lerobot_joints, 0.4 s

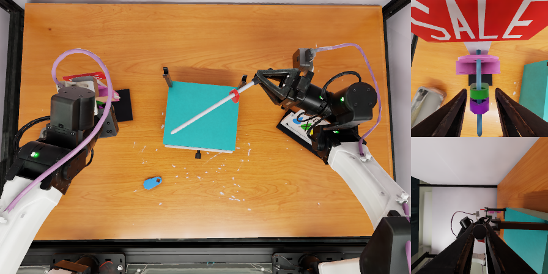R joints 2 115 64 50 -63 90, 474 -134 215, 41 91 0, -1 0 -100, 14. L joints -15 96 73 -37 -12 -19, 411 240 140, 51 9 -85, 15 -99 -1, 46. Camera 298 -3 755, 8 -2 -100, 0 -100 2
{"right_j1.pos": 2.3, "right_j2.pos": 114.6, "right_j3.pos": 63.7, "right_j4.pos": 50.4, "right_j5.pos": -63.1, "right_j6.pos": 90.1, "right_grip.pos": 16, "left_j1.pos": -14.9, "left_j2.pos": 96.4, "left_j3.pos": 72.7, "left_j4.pos": -37.2, "left_j5.pos": -12.4, "left_j6.pos": -18.8, "left_grip.pos": 51}

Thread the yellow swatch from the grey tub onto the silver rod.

{"right_j1.pos": 2.3, "right_j2.pos": 114.6, "right_j3.pos": 63.6, "right_j4.pos": 50.4, "right_j5.pos": -63.1, "right_j6.pos": 90.1, "right_grip.pos": 0, "left_j1.pos": -16.6, "left_j2.pos": 89.2, "left_j3.pos": 76.7, "left_j4.pos": -49.3, "left_j5.pos": -13.3, "left_j6.pos": -19.5, "left_grip.pos": 45}
